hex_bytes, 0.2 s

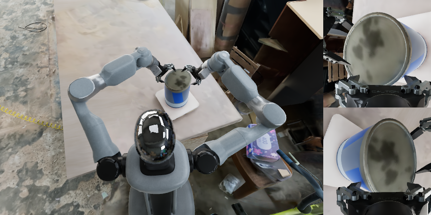R 156 879 757, -47 81 34, -62 -58 53, 101. L 52 881 769, 52 81 25, -70 58 -41, 101. Camera 1937, 0 86 52, 100 1 0

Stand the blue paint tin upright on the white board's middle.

8017DF82780181D7FB00E80181781B8097EF80C000
